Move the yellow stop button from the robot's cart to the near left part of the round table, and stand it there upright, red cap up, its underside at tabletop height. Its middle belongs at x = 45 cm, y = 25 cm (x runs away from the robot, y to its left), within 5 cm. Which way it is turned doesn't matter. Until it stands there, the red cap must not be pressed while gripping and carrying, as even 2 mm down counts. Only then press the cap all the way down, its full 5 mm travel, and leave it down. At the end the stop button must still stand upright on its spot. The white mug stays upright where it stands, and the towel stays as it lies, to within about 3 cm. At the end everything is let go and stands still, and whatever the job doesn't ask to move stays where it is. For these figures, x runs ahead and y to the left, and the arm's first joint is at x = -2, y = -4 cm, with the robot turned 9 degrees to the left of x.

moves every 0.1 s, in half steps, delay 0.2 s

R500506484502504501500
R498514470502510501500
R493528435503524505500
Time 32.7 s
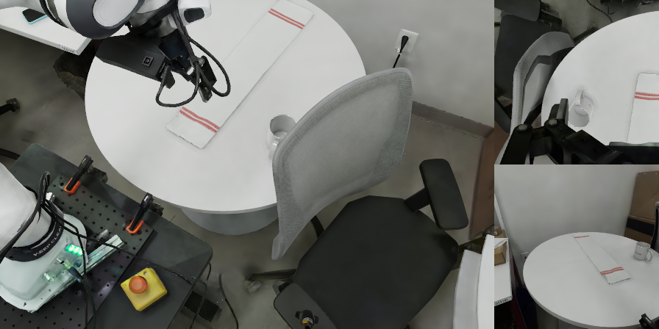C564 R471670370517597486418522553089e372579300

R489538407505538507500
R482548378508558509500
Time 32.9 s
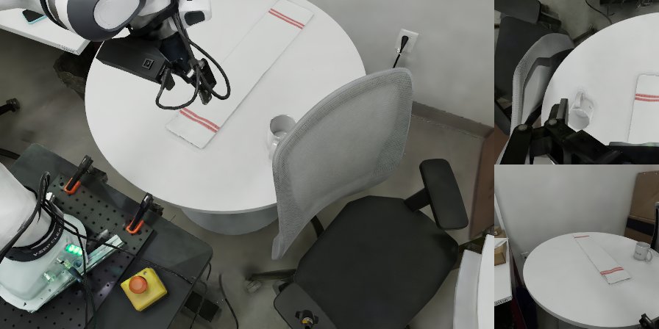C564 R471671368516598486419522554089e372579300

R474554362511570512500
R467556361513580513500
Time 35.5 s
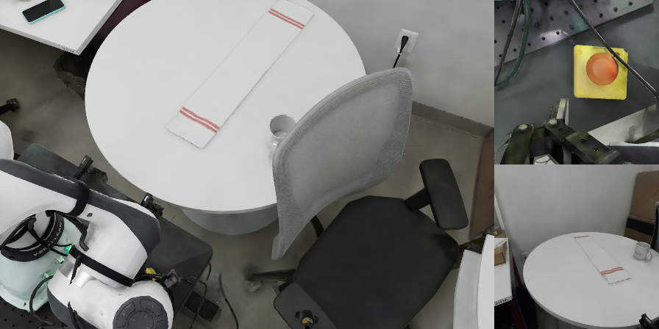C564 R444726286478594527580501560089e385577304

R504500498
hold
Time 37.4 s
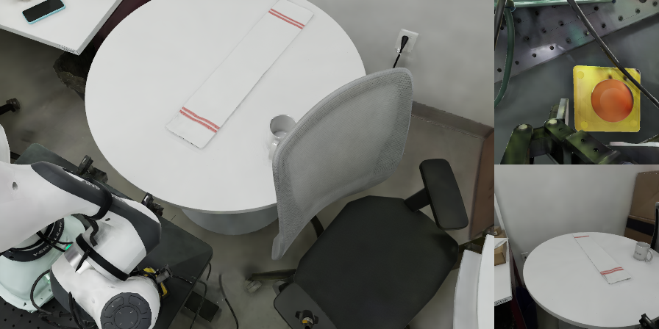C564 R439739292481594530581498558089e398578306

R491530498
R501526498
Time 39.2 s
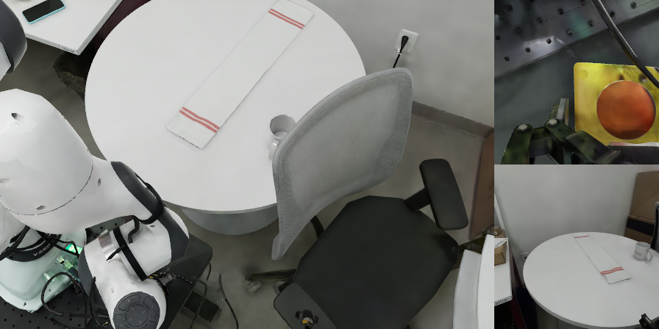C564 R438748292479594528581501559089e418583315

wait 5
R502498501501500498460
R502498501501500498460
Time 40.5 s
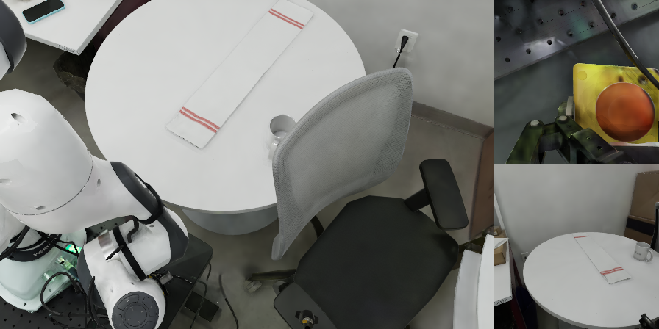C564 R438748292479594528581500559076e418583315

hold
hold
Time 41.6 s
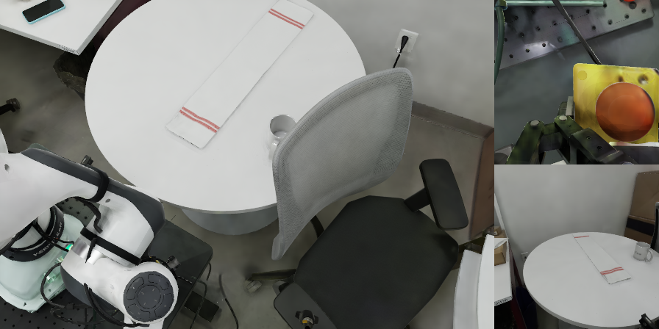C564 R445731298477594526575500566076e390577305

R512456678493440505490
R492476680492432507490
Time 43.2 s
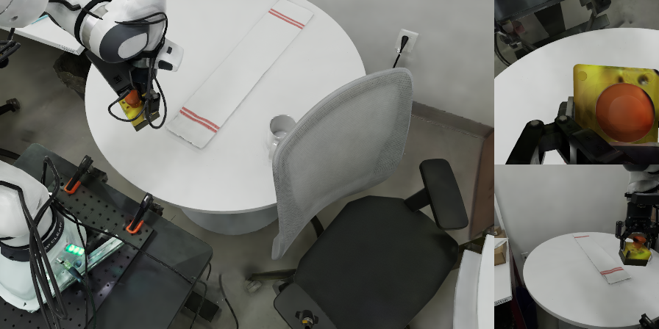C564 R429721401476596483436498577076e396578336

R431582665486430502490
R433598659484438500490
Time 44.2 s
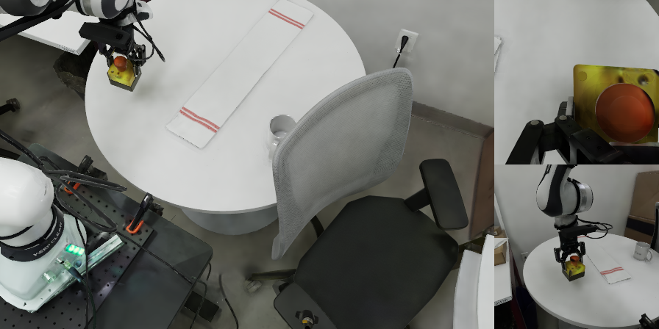C564 R407751449487595471406497533076e399607381

R486578514492498497490
R487560507494498495490
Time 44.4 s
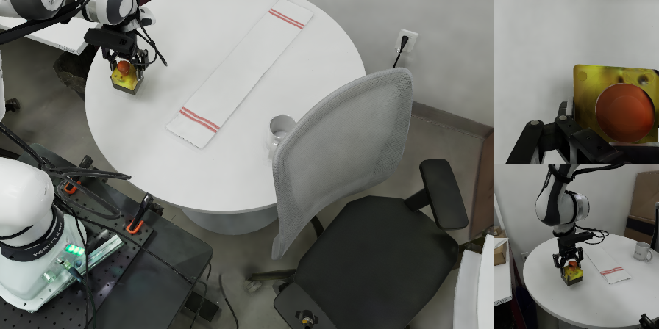C564 R407759451487595470406497533076e400613386

R486550504494498495490
R484546500494498495490
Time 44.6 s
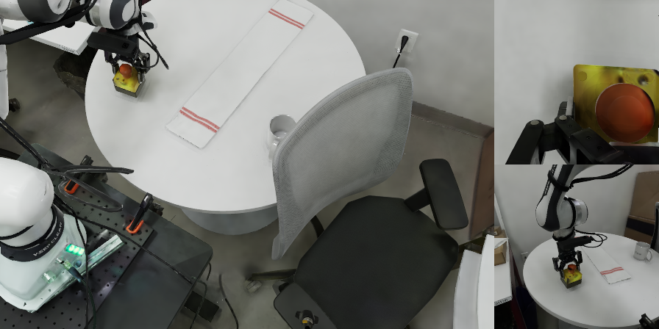C564 R407763453487595470406497533076e401617388

R484544498494498495490
R484540498494498495490
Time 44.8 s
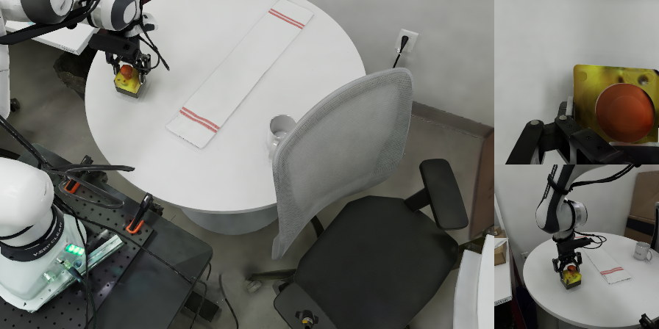C564 R408764453487595470406497533076e401618388

R482536496494498495490
R484532495494496495490
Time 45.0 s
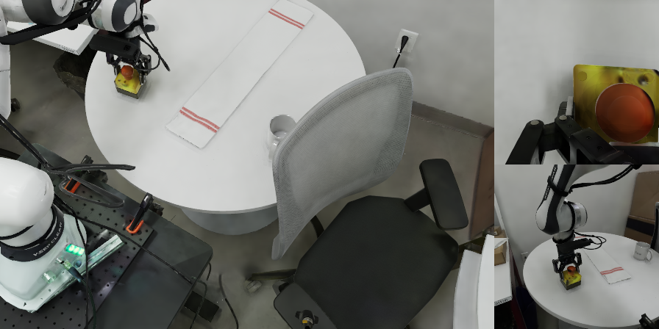C564 R408766453487595470406497533076e401619389

R484530495494496495490
R484528495492498494490
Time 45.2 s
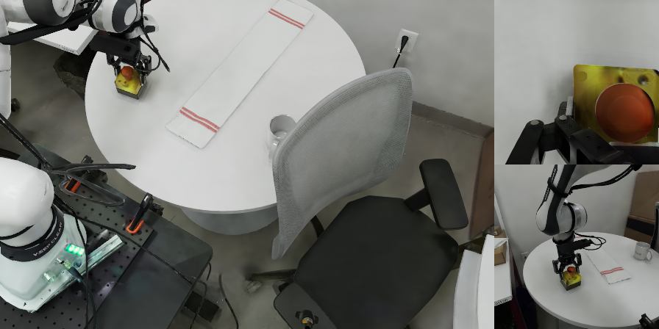C564 R408766453487595471406497533076e401619389

R484528495491498495490
R485526496492498497490
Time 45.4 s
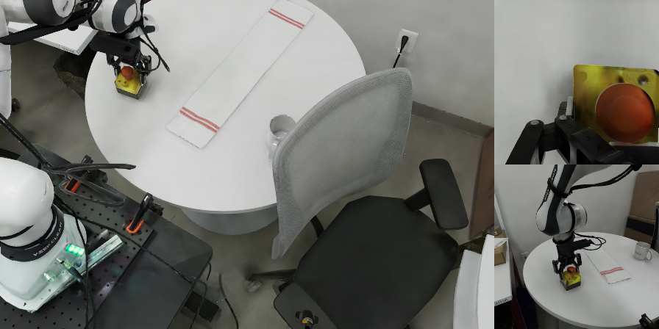C564 R407766453487595471405497532076e401620389

R489518494494500498490
R494514495
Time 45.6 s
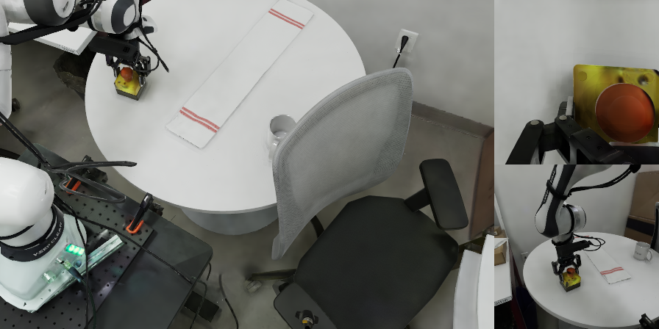C564 R407768453488595470405498532076e400621390

R497514495
R498514493
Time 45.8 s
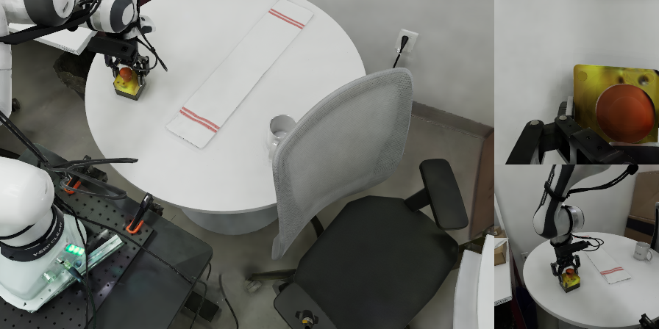C564 R406768454489594468405500531076e400621390

R498514493
R498514493
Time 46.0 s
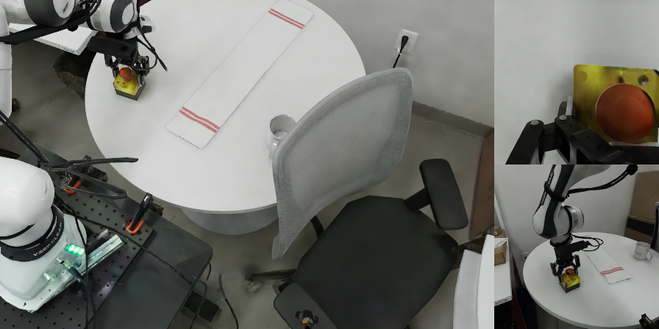C564 R406768454489594468405500531076e400622391

R498514493
R498514493
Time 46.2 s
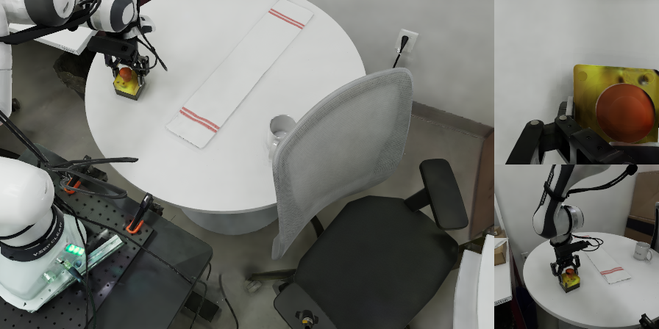C564 R406768454489594468405500531076e400622391

R498514493
R498514493
R498514493
R498506493498500499514
R498500493498500499513
R498470493507500498513
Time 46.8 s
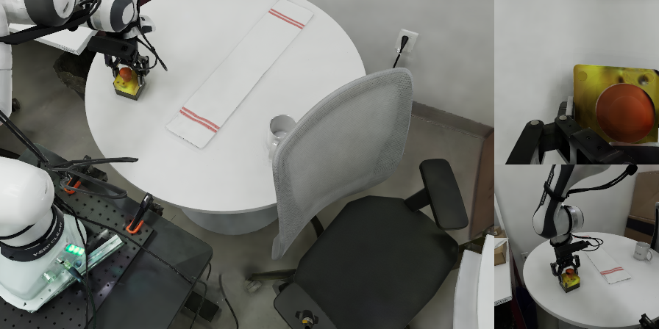C564 R406768454489594468405500531076e400622391

R501438496515500494506
R507398498530500491500
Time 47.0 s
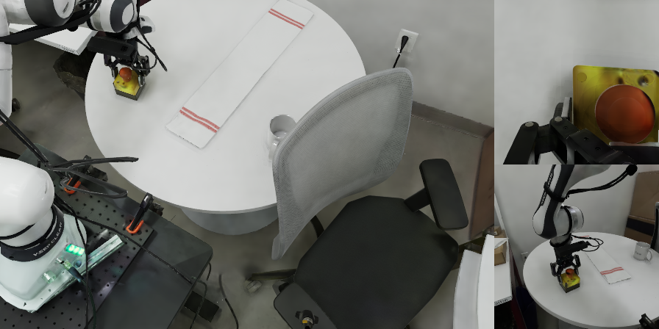C564 R405769453489594468405500531085e400622391

R510364490541500487500
R509362479549500483500
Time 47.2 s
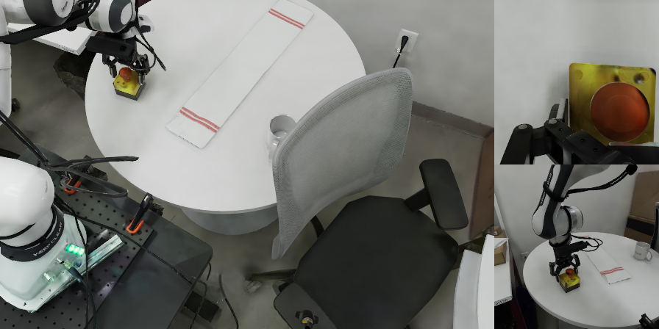C564 R405767455490595471405500531089e399620390

R509374466551500481500
R506410457537500486460
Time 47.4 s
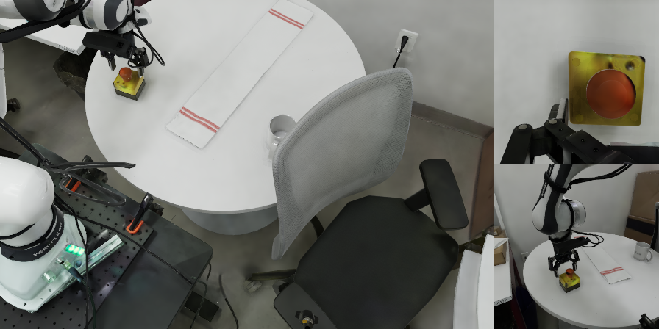C564 R406760458493598481405499531089e398614386

R504442453522500492460
R507464459511502496460
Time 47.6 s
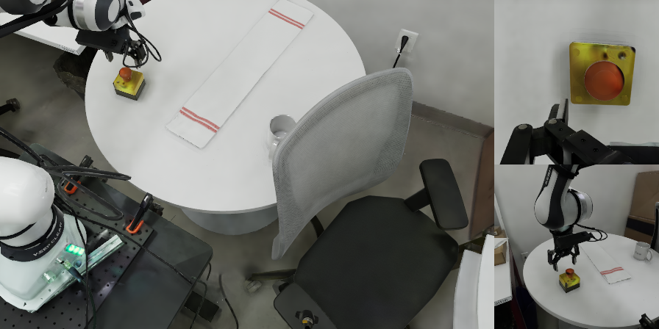C564 R406753459497600493405499531087e397606381

R511476470505502497460
R510480477505502497460
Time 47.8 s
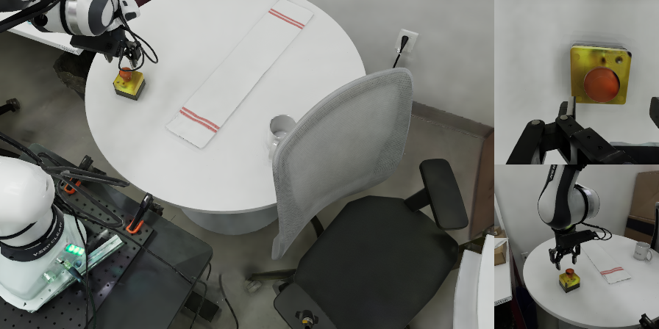C564 R405750457498600497405499531069e395602377

R509480482505500497460
R506480482504500498460
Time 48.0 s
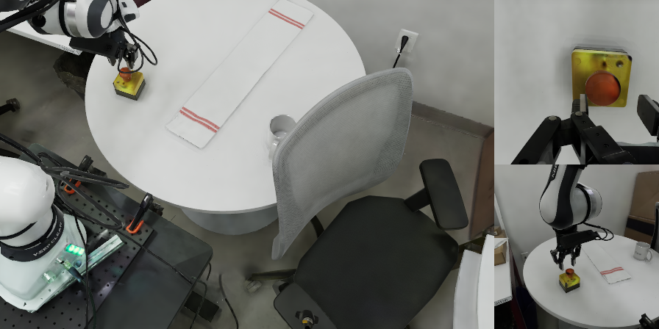C564 R406749456499600498405499531049e395601376

R502484484501500498467
R500490487500500500477
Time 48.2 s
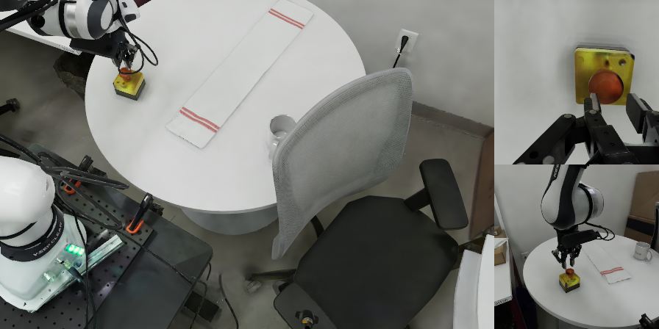C564 R407748455499600499405500532028e395600376

R499498494500500500488
hold
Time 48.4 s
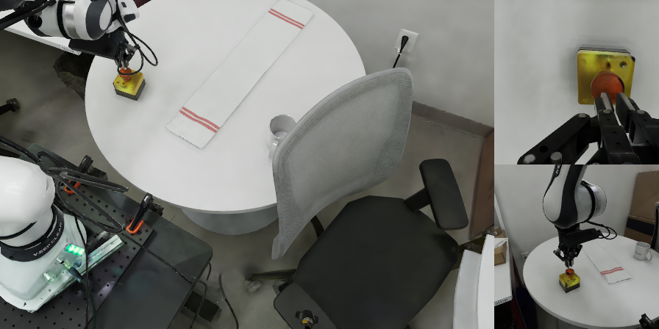C564 R407747454500600500405500532007e395598374

R500506503
R502506504
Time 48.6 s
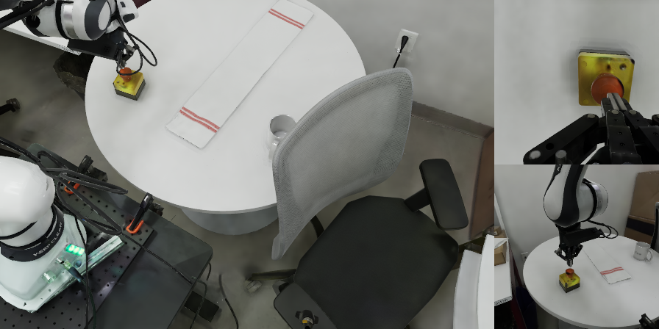C564 R407746453500600500405500532000e395597373

R501506506
R501506506
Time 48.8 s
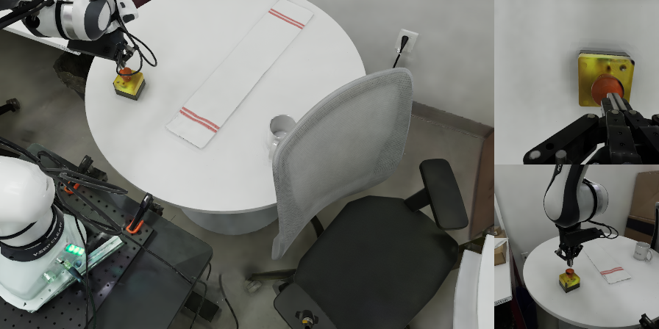C564 R407746453500600500405500532000e395597373

R501506506
R501506506
R501506506
R501504506
R501504506
R501502506
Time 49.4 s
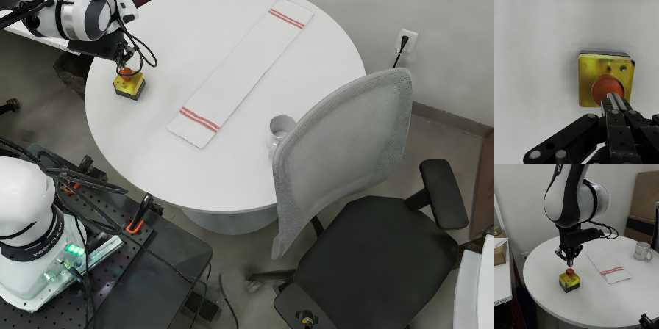C564 R407747453500600500405500532000e395598373

R501500506
hold
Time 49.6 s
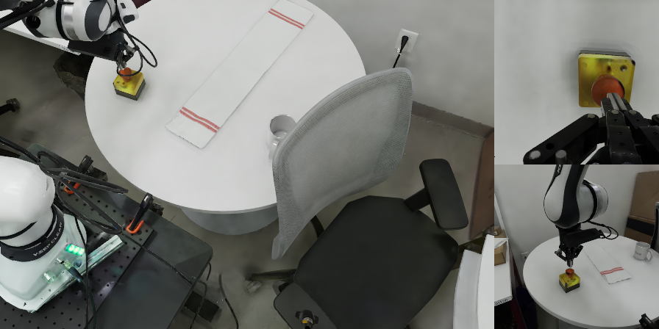C564 R407747453500600500405500532000e395598374

hold
hold
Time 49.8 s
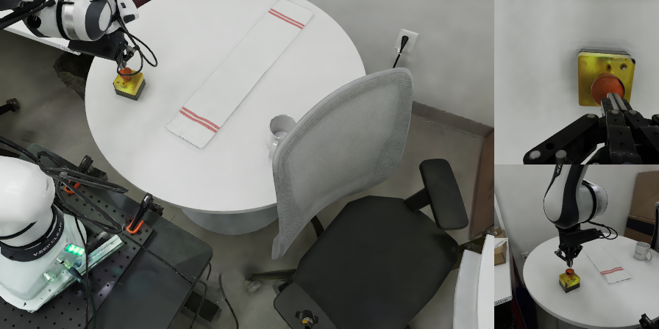C564 R407747454500600500405500532000e395598374

hold
hold
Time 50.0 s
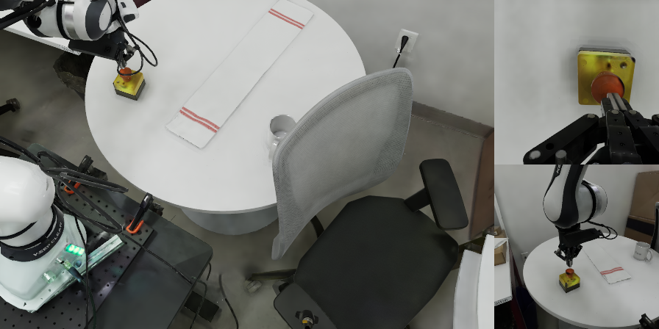C564 R407747454500600500405500532000e395598374

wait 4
R498514496
R499526494
R498528496
R500532500
R501530506
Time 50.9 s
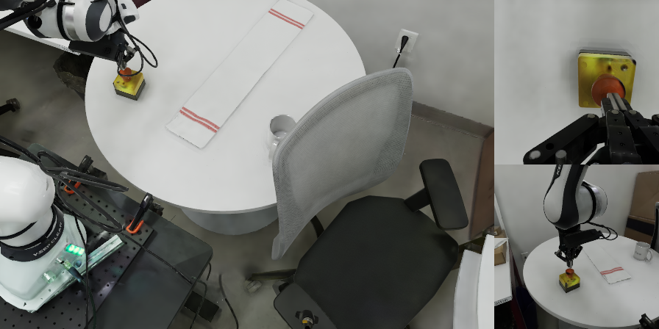C564 R407748453500600499405500532000e395599375

R501528508
R501522508
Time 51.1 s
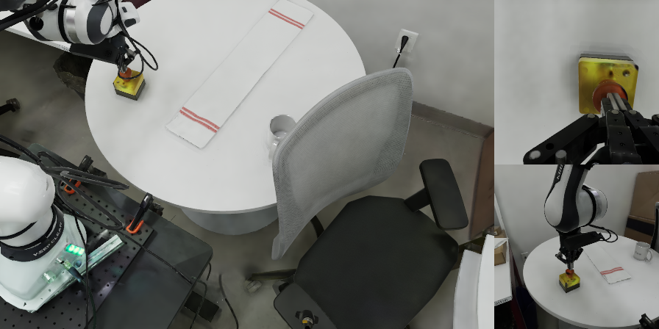C564 R407751452500600499405500532000e395600376

R501524508
R502530507
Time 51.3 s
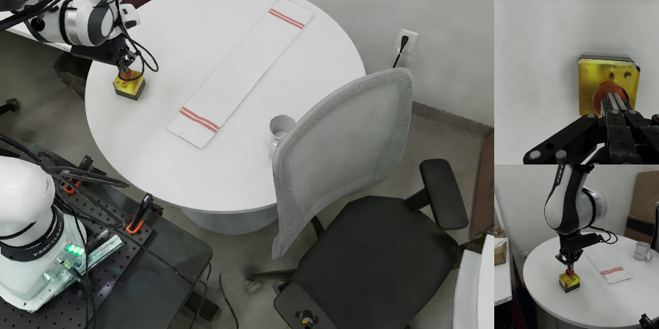C564 R407752452500600498405500532000e395600376

R502536507
R502538507
R502536507
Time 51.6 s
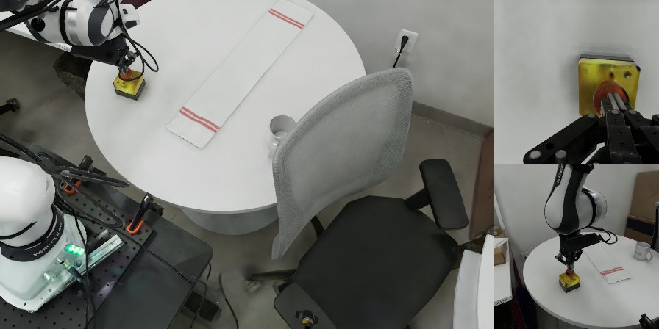C564 R407752452500600499405500532000e395601376

R502532507
R501532506
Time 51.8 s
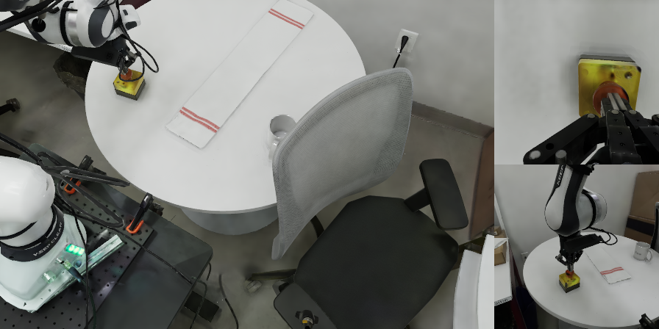C564 R407752452500600499405500532000e395601377

R501532506
R501532506
R501532506
R501532506
R501532506
R501532506
R501532506
R501532506
R501532506
R501532506
R501496506
R501460506
R501416506501500498515
R502374501501500498515
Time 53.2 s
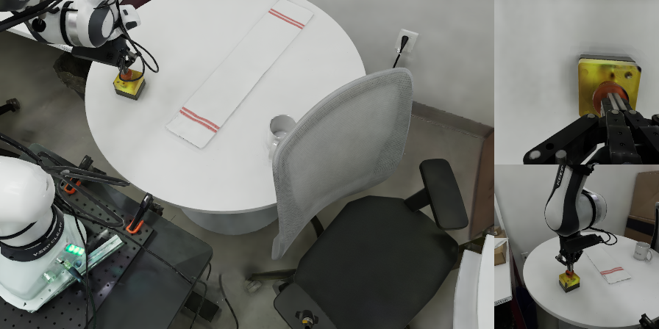C564 R407752453500600499405500532000e395601377

R499362494500500500540
R499366489500500500540
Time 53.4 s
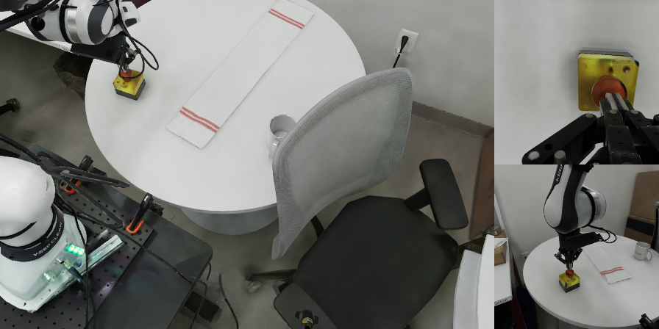C564 R407749454500600500405500532008e395599375

R496408482500500500540
R494450475499500502540
